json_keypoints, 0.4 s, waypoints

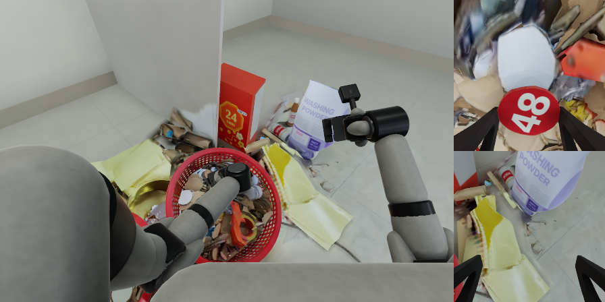R 591 -284 477, 75 -13 -65, 2 -98 22, 89. L 518 88 226, 16 11 -98, -86 -46 -20, 55. Base. Camera 65 60 914, 70 0 -72, 0 -100 0
{"right": {"points": [501.9, -268.2, 555.4, 590.3, -230.7, 465.0, 592.5, -337.3, 489.1]}, "left": {"points": [498.6, 74.9, 343.2, 485.7, 70.6, 218.2, 550.6, 105.3, 232.9]}, "base": [0.0, 0.0, 0.000]}

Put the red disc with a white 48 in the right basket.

{"right": {"points": [501.9, -268.0, 555.3, 590.3, -231.0, 464.9, 592.5, -336.7, 488.9]}, "left": {"points": [499.4, 72.6, 343.9, 490.1, 69.4, 219.4, 549.8, 101.0, 233.2]}}
